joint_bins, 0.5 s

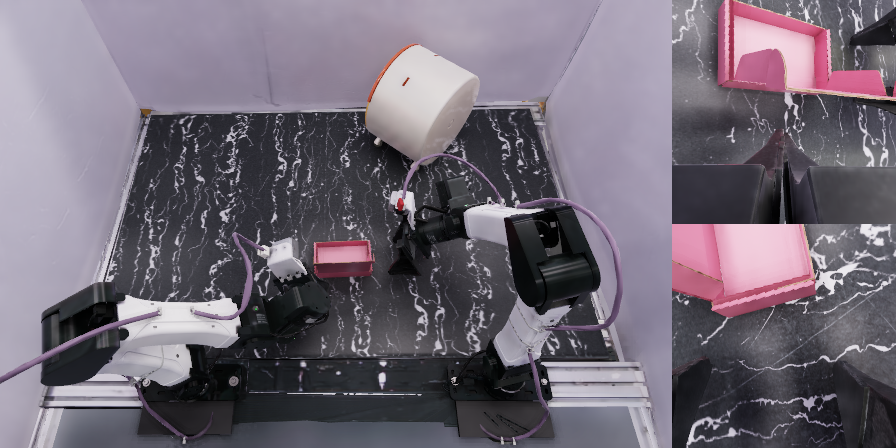R joints 14 100 47 -13 -54 -46, 283 -112 37, 4 84 -54, 96 -17 -20, 91. L joints -72 71 29 -2 -44 -70, 182 48 92, 83 -27 -49, 2 -86 51, 0. Camera -194 11 966, 51 1 -86, 0 -100 -1

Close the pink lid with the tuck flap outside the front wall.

126 138 123 145 108 111 255 126 145 139 132 124 127 0
